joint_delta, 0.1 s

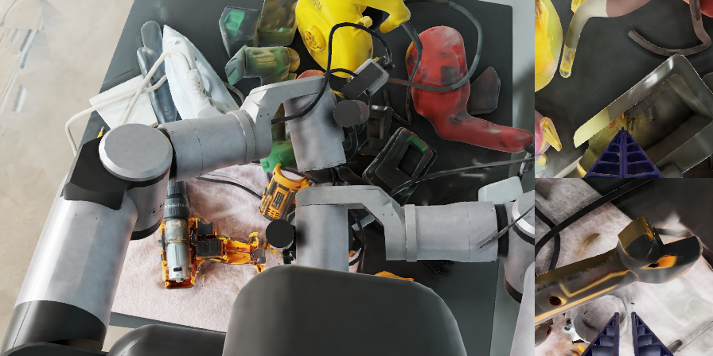R joints -63 -29 86 -108 -50 81 57, 220 -39 33, 7 -8 -99, -75 -66 -1, 12. L joints -71 15 -79 -59 54 49 56, 450 -69 32, 33 -26 -90, -62 -79 0, 2. Camera 125 27 1145, 18 2 -98, 12 -99 0

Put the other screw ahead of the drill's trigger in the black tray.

R504503505508505494495501 L500500500500500500500498
